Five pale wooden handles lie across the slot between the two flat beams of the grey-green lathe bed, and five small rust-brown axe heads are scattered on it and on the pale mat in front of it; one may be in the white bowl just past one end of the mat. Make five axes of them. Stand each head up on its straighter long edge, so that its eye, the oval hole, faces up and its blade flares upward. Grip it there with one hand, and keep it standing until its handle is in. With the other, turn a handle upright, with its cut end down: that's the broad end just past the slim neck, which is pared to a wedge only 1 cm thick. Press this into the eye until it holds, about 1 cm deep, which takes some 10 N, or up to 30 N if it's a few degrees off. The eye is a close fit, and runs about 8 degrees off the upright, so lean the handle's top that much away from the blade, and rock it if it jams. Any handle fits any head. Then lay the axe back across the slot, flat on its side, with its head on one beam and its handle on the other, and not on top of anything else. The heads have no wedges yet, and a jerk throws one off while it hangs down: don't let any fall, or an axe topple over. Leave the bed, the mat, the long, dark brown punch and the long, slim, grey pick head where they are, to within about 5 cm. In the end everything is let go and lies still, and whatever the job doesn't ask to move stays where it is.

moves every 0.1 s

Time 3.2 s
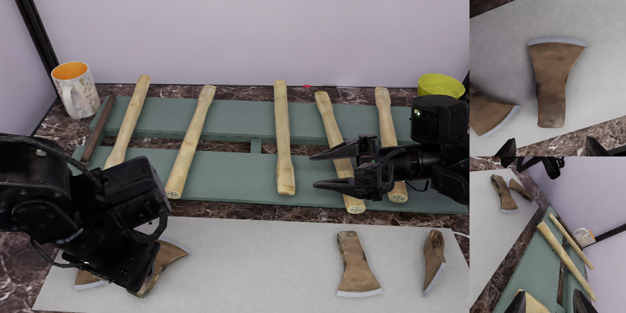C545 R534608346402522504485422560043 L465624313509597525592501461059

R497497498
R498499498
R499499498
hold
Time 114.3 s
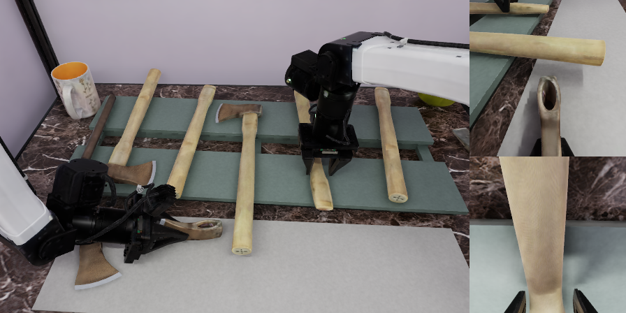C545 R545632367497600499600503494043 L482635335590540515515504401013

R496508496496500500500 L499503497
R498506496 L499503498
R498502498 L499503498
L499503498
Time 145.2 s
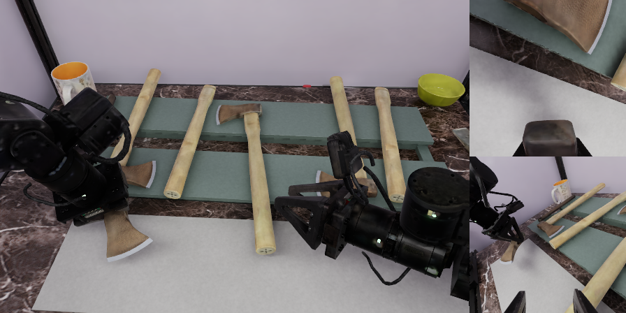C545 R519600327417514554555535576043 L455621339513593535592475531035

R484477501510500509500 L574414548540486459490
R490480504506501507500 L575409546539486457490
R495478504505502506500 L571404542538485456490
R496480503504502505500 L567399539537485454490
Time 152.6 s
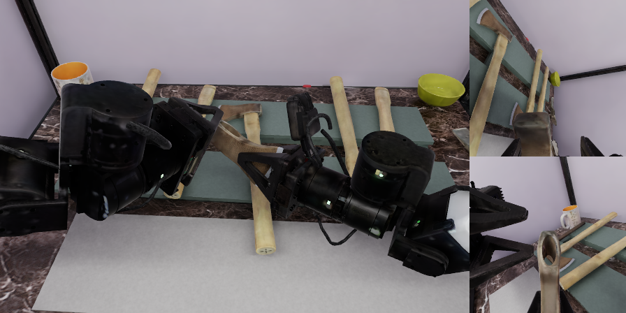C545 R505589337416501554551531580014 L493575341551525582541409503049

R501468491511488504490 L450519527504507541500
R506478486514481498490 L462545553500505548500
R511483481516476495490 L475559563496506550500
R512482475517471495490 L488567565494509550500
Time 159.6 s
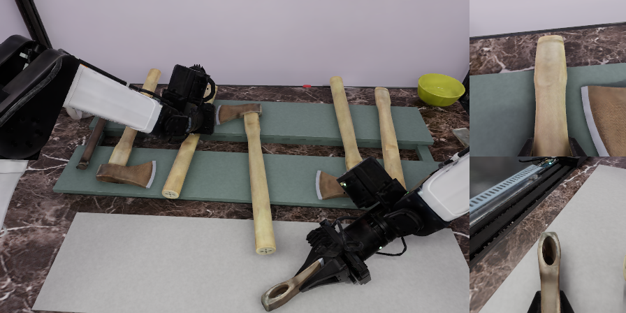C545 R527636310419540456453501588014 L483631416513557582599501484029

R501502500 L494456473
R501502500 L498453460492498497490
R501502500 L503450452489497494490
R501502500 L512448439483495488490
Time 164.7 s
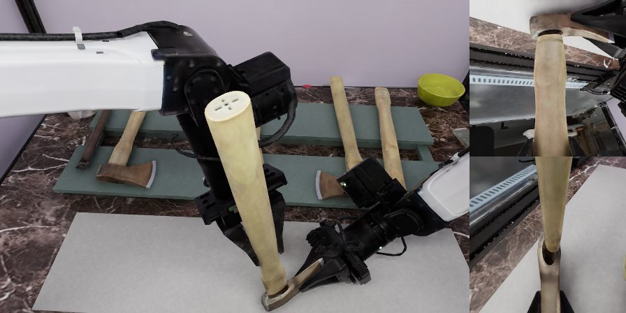C545 R527636310419540456453501588014 L514599303538581456589479540029

R501502500
R501502500
R501502500 L500501501498500500490
R501502500 L500503502497501501490
R501502500 L501504502497501501490
R501502500 L501504501497501500490
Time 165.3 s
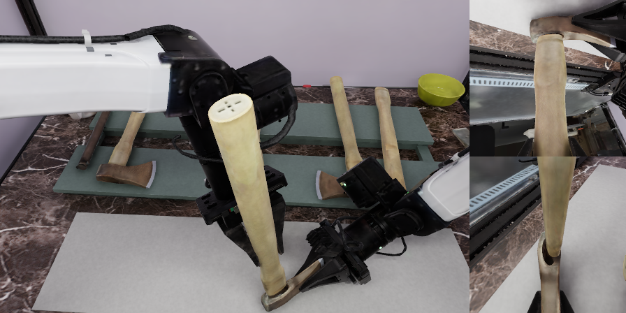C545 R527636310419540456453501588014 L514600304538581455589480540029

R501502500 L500501500
R501502500 L499503500
R501502500 L498505501
R501502500 L497507501
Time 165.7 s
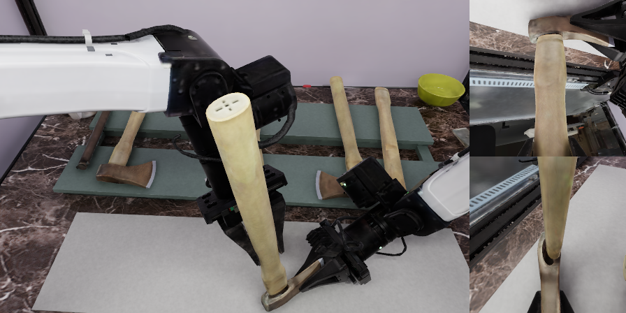C545 R527636310419540456453501588014 L514601304538580455590480540029

R501502500 L496508502498498502490
R501502500 L495510504499496503490
R501502500 L496507503500497503490
R501502500 L497505501500499503490
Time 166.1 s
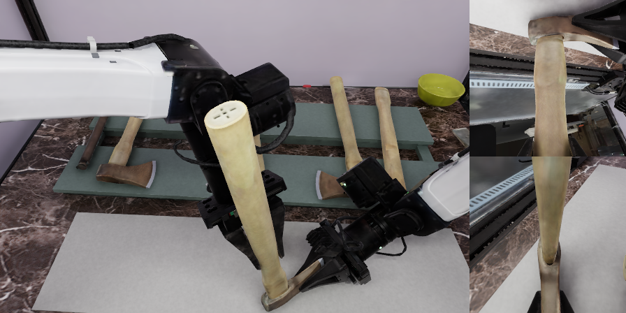C545 R527636310419540456453501588014 L514602303539580454590479539029

R501502500 L497503500500500504490
R501502500 L497505500501502504490
R501502500 L497507503500500506490
R501502500 L496509506500498507490
R501502500 L498505503500498505490
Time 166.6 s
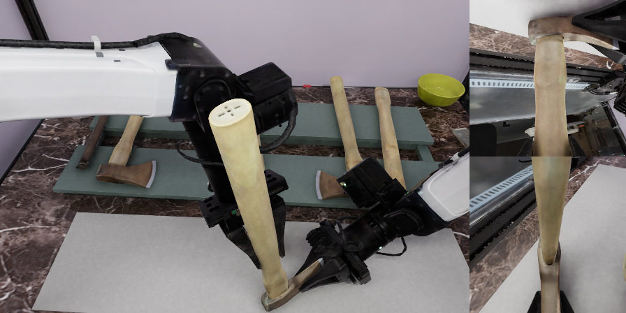C545 R527636310419540456453501588014 L514602304538580454590480539029

R501502500 L500502500500499502490
R501502500 L500502500
R501502500 L500502500
R501502500 L500502500
R501502500 L500502500
R501502500 L500502500
R501502500 L500502500
R501502500 L500502500
R501502500 L500502500
R501502500 L499502501
R501502500 L499502501
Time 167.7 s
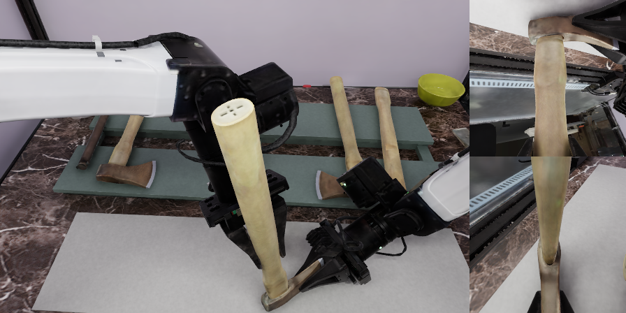C545 R527636310419540456453501588014 L515602303538580454590481539029

R501502500 L499502501
R501502500 L499502500
R501502500 L499502500
R501502500 L499502500
R501502500 L489528508503498511490
R501502500 L479554515507497521490
R501502500 L464577521510497531490
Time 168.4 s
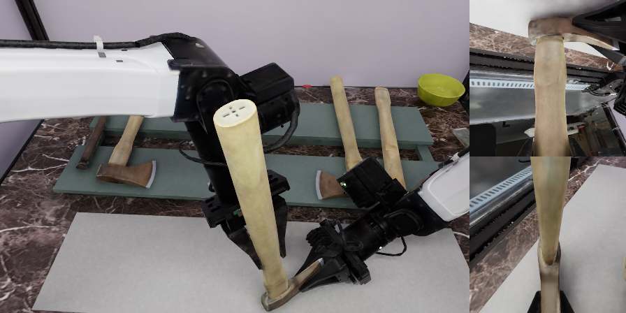C545 R527636310419540456453501588014 L515603304537580454590481540029

R501502500 L450600526514497541490
R501502500 L450598526514497540490
R501502500 L500500500500500500490
R501502500 L500500500500500500490
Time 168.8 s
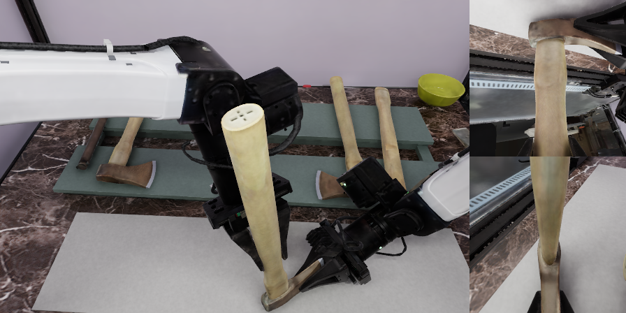C545 R527636310419540456453501588014 L515604304536581453590483540029

R501502500
R501502500 L498503500
R501502500 L499502500
R501502500 L499501500
R501502500 L500500500500500500490
R501502500
R501502500
R501502500
R501502500
R501502500
R501502500
R501502500
R501502500
R501502500
R501502500
R501502500
R501502500
R501502500
R501502500
R499497500501499502529
R497493500501498504529
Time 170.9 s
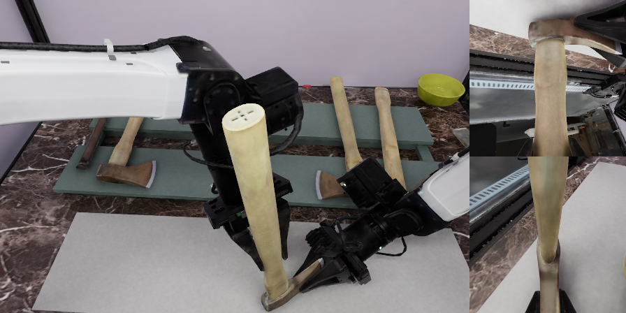C545 R528638310420543458454502589028 L515604304536581453590483540029

R508482499498496505525
R515461495495492512500
R524452502494493512500 L502499502504500492490
R529443509494496512500 L504498503508500485490
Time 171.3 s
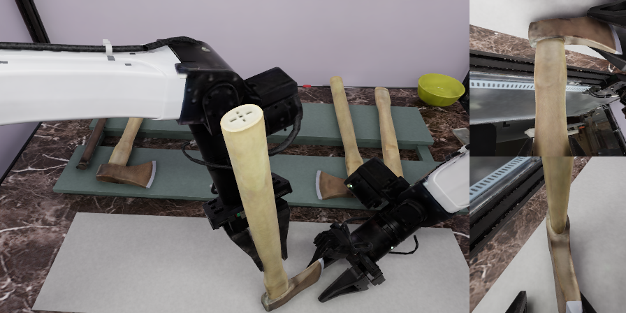C545 R535639311424548456455509589041 L515604303538580454590481540029

R523440518496500511500 L497498499512499477490
R516440522498503510500 L493497497514499473490
R514449523498509503506 L488498495516501470490
R515459526498514496506 L487499494517501470490
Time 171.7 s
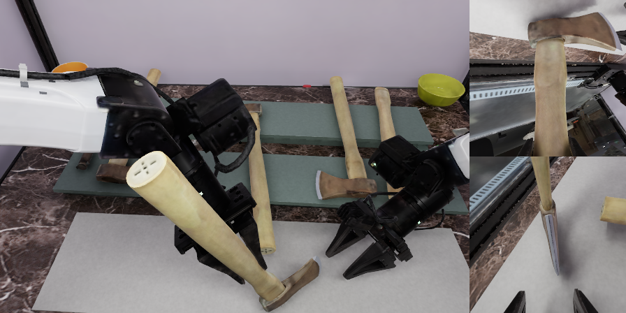C545 R545632317425552460462515591045 L508605300554575462583459538029

R520467526497517491500 L486500494518501470490
R523471526496519488500 L486500494518501470490
R527473525494520487500 L485502494518501471490
R529474524494521486500 L483503493518501471490
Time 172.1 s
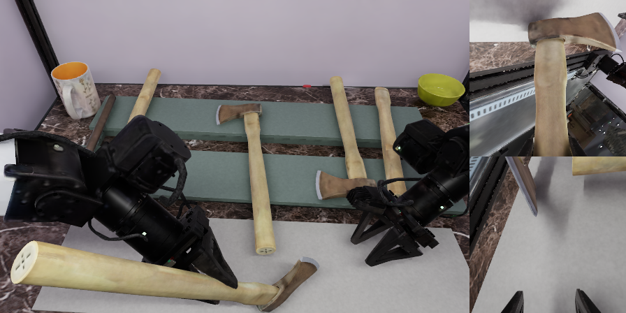C545 R556631322433568470484527595047 L500609296572563471570436532029

R531473522494521486500 L485495492518502471490
R533473521495521486500 L487487492518503471490
R535472519495522486500 L494464496516504477490
R536471518496522485500 L501444499514504480490
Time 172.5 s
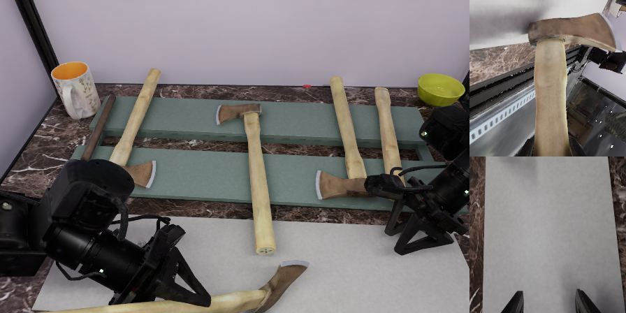C545 R571630326447581476512535593047 L492613292581554477558423526029

R537470516497523485500 L504430506515504487490
R538469515497523485500 L505419511517503489490
R540469515498524485500 L507404524524501491490
R541470515499524484500 L507393534531499490490
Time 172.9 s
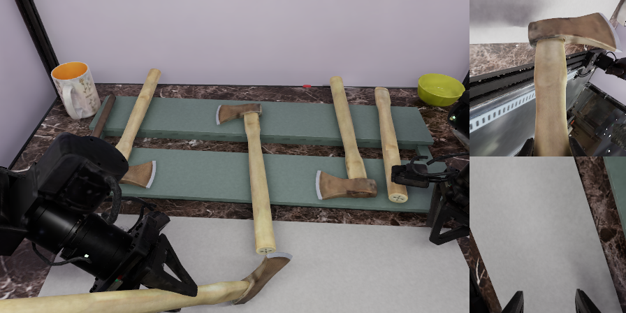C545 R587627328466592479540535585047 L489605295574564482567430525029

R542470514501524484500 L515392548538498490490
R542471514502524483500 L522398557542497490490
R543472514502524483500 L533416565542497492490
R544473514503524483500 L542432570541496495490
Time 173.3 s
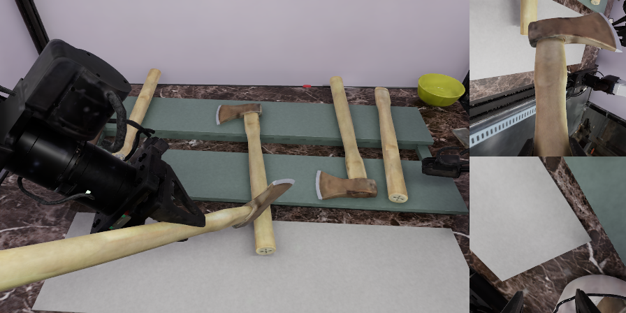C545 R604623330487597480565524572047 L493589309570571503571430510029

R545477512502524483500 L547445572539496497490
R546481510501524483500 L551447572538497497490
R543486508500523485500 L554446572537498495490
R540490507500522487500 L557444571536499494490
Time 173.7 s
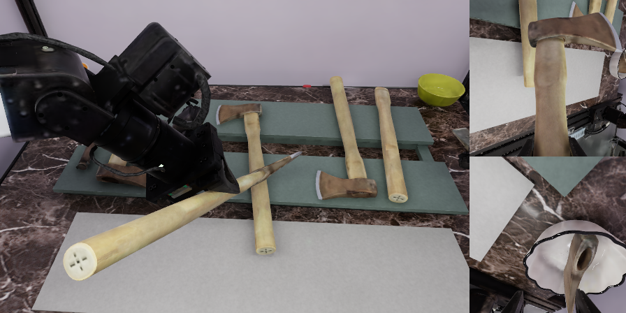C545 R621619330506597476582509556047 L503594326555581521583444500029

R529495507501518492500 L557446571536499495490
R519497509503515496500 L556449572536498496490
R505497512505510501500 L552452574536496498490
R495496514507507505500 L547454575536495500490
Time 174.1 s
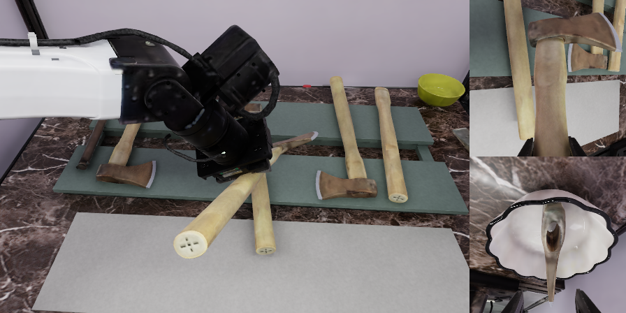C545 R630620328515594469589501546047 L514600342542583536590457493029

R490494514508505507500 L541459575535493503490
R489494514509504508500 L535464574535493506490
R489494513508504508500 L530468573535492509490
R489494513508503509500 L526471572535492511490
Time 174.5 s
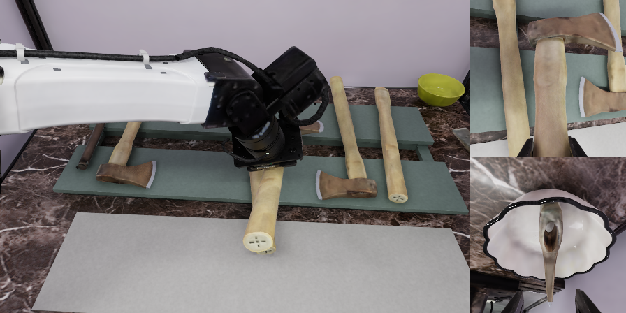C545 R630620329515594470589500545047 L523610358525582551597476490029

R489494513508503509500 L524472571535492512490
R489495512508503508500 L523471570536493512490
R488496509507503508500 L522471567535494511490
R489497507506502507500 L520471565534494511490
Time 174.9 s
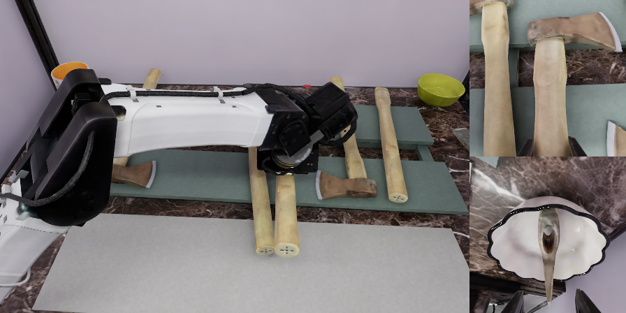C545 R629619330512595473590502544047 L529623372508575566599499489029

R492498506505501505500 L518471557529495506490
R495499505503501503500 L515477547523496504490
R497500503 L508470533517497501490
R499501502 L505464525514498498490
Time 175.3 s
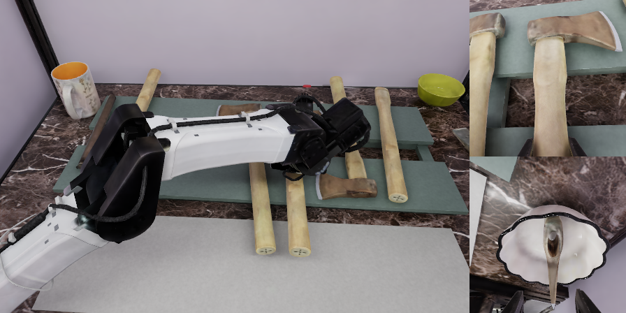C545 R627618332508597476590503543047 L534628380502566575599509490029

L502461519511498497490
L501460517510499496490
L502460517510498495490
L502460517510498495490
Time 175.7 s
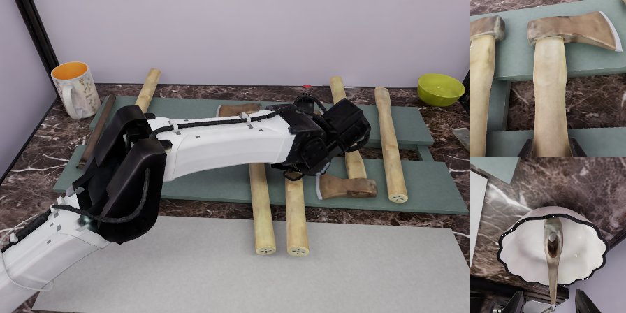C545 R627618332508597476590503543047 L534628381501565576599511489029

L502461516510498494490
L503462515510497493490
L505465511509497493490
L507466508509498493490
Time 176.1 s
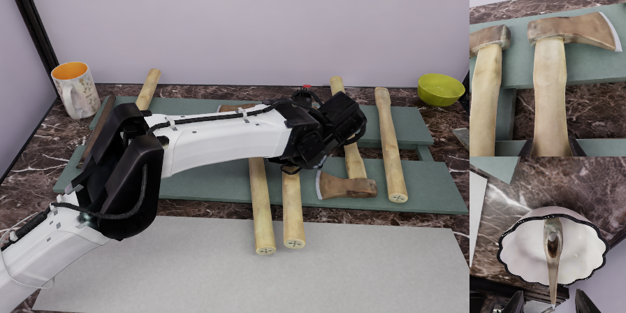C545 R627618332508597476590503542047 L533626384501564577599511490029

L508469506508498493490
L505478503506499495490
L503484499503499497490
L503487498502500497490
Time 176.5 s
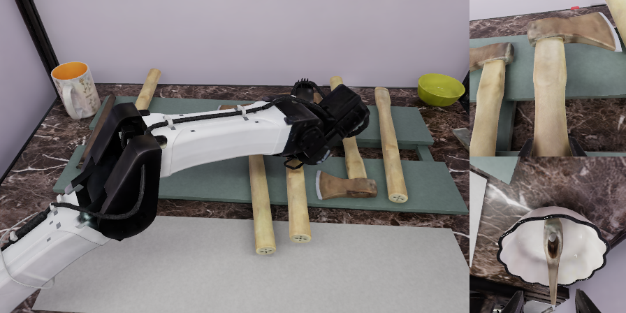C545 R627619332508597476590503542047 L534622386501559580599508492029

L502488498
L501489499
L501491499
L500495499
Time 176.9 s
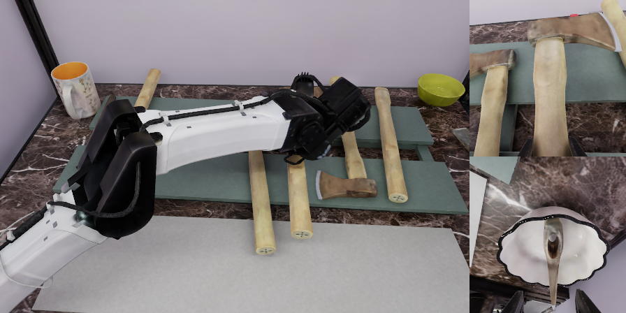C545 R627619332508597476590503542047 L534618386503558581600506493029

L500502498
L499508498
L499512498498500502490
L498512498498500503490
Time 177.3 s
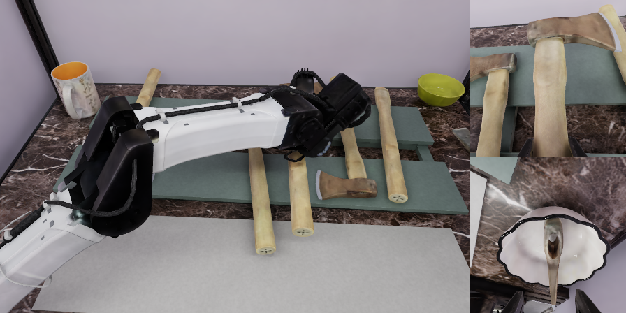C545 R627619332508597476590503542047 L534617386503558582600505493029

L499510498
L499510498
L499509498
L499509498
L501516506499501501490
L503522513
L504531520500501500490
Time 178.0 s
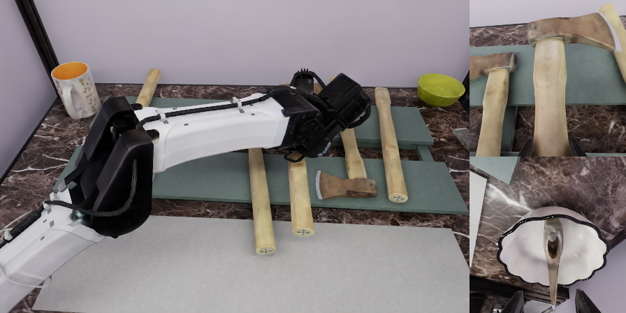C545 R627619332508597476590503542047 L534617386503558582600505493029

L507540524500502499490
L503557519496503502490
L497567511492503505490
L495565502489504506490
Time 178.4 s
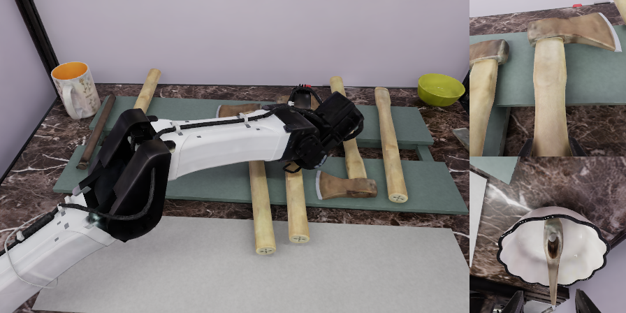C545 R627619332508597476590503542047 L534629390501559581599508493029

L495561494487506507490
L495557488485507508490
L491567483482508511490
L491566483482508511515
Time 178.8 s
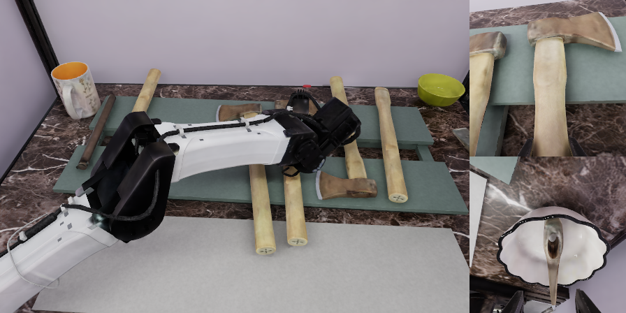C545 R627619332508597476590503542047 L533631390500559581599509493029

L491566483482508510515
L491565483482507510514
L490567482481507511500
L489566482481508512500
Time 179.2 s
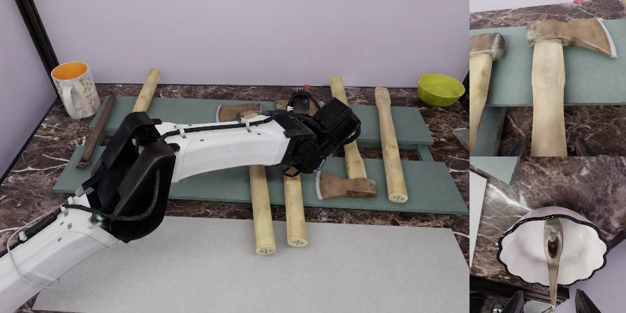C545 R627619332508597476590503542047 L534631390501558581600507493042

L489566482481508512500
L489565482481507512500
L488561483483506511500
L489539481486504509500
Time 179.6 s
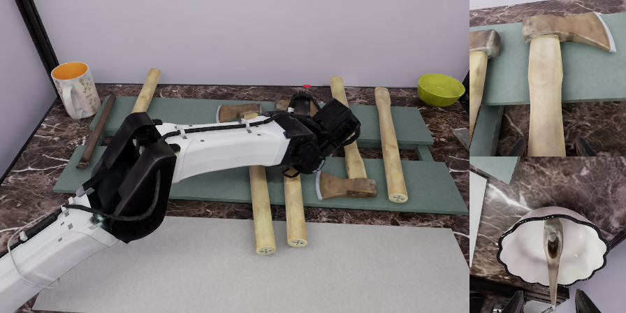C545 R627619332508597476590503542047 L534632390502560580599508491042

L489518480489502508500
L491495478492501506500
L495472475495501503500
L500454462498505504500
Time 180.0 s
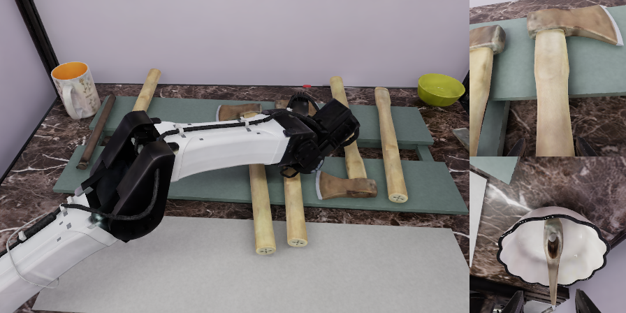C545 R627619332508597476590503542047 L532632388499562579599512491042

L505436454501508502500
L509430434501514504500
L510429420500519506500
L505438412498523509500
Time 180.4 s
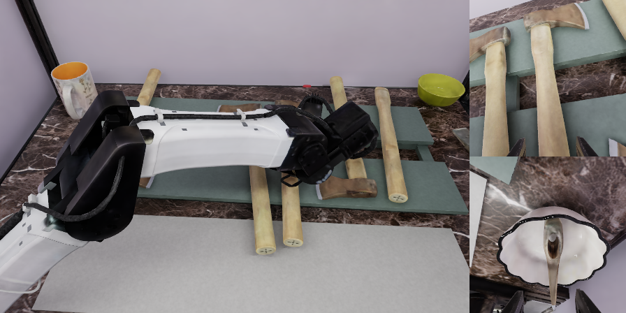C545 R627619332508597476590503542047 L533620370504563578596520479042

L499449410497524510500
L493460415497524510500
L489466419497523509500
L489470433498519506500
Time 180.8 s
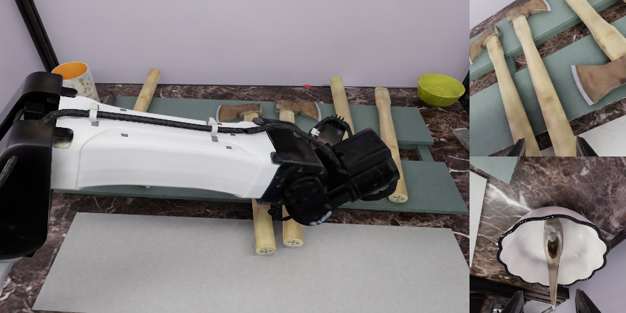C545 R627619332508597476590503542047 L530611344514565575585531457042

L491472445498516503500
L495478466498510501500
L497484480497506500500
L498488491497503499500
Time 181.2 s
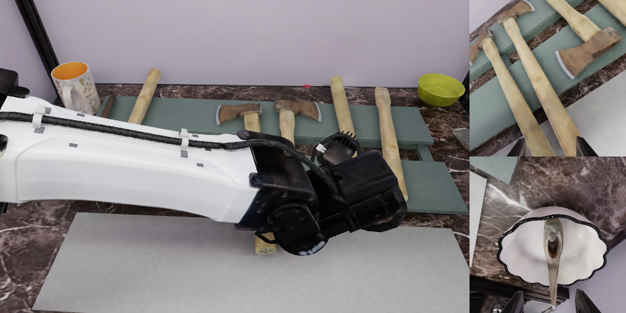C545 R627619332508597476590503542047 L529607334520565573580533449042

L497489493497502499500
L498489493497502498500
L498489493497502498500
L499489494497502498500
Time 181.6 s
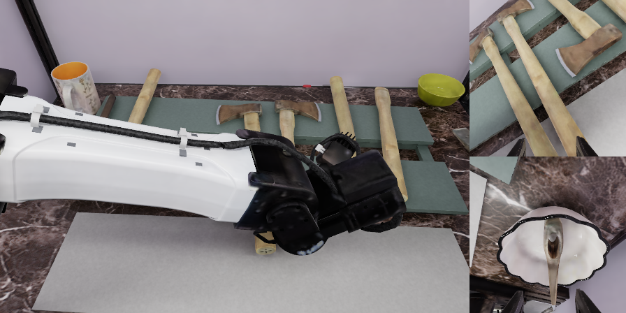C545 R627619332508597476590503542047 L529607334519566573579533449042

L499489495498502498500
L500493496
L501498497
L501502498
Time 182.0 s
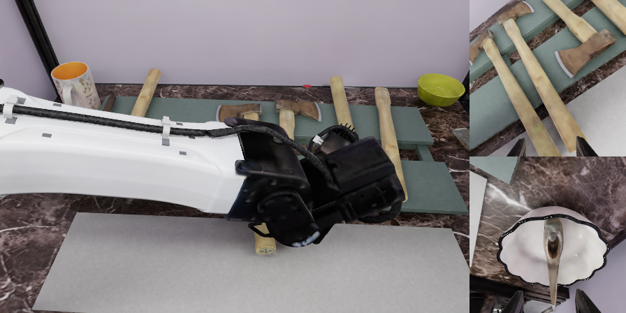C545 R627619332508597476590503542047 L528603333522567571579531447042

L501504499
L501503500
L501503501
L501503501
L501503501
L501503500
L501503500
L501503501
R502510505502499501500 L498501490500503501500
R504519510504499501500 L496499479500507503500
R504530511504499501500 L493496469500510503500
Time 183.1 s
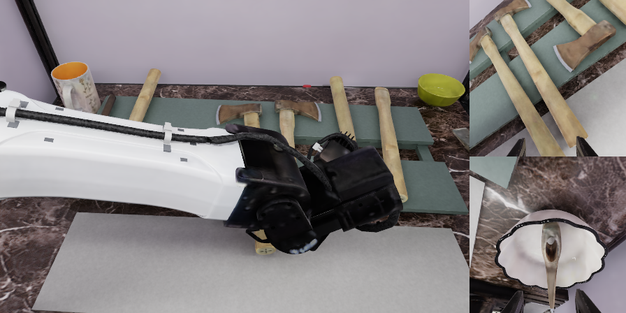C545 R627620333508597477590503543047 L527606330521568570576534445042

R505537508503499501500 L493488463500511502500
R503539505 L496481475500508498500
R503537504 L498481488500504496500
R501533501501500501500 L497489497
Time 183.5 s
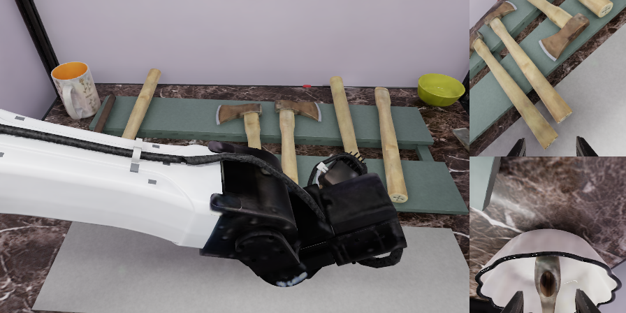C545 R628630333508597476590503543047 L527603322527568569571535438042

R501531497500500501500 L496495501
R500522498 L497496501
R500515498 L497495501
R501508501 L498494501
